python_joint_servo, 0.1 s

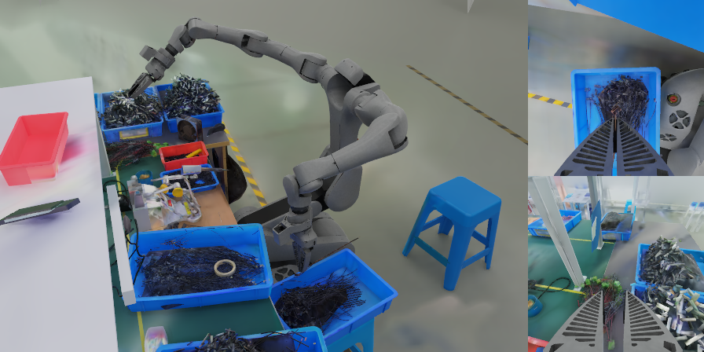R joints 25 -59 -93 -53 72 -54 27, 778 -483 261, 76 13 -64, 17 -99 0, 34. L joints -62 70 168 -96 -152 59 48, 379 471 -37, -4 11 -99, 19 -97 -12, 2. Camera 886 1480 1111, -28 -77 -56, -94 34 0
right.servo_j([0.441, -1.026, -1.630, -0.920, 1.262, -0.938, 0.472])
right.gripper.move(0.034)
left.servo_j([-1.077, 1.223, 2.924, -1.673, -2.649, 1.026, 0.843])
left.gripper.move(0.002)

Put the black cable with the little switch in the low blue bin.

left.servo_j([-1.032, 1.234, 2.905, -1.636, -2.626, 1.026, 0.840])
left.gripper.move(0.000)
